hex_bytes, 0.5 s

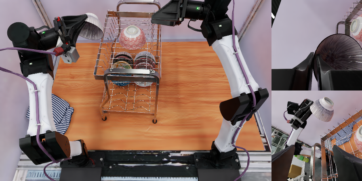R 52 441 541, -99 -7 11, 2 74 67, 74. L -181 437 532, 93 -8 37, 11 99 -6, 7. Camera 962, -2 86 51, 100 3 0

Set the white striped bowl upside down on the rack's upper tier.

81A8208197F27EF9B322EA06818A4580F954992FFF
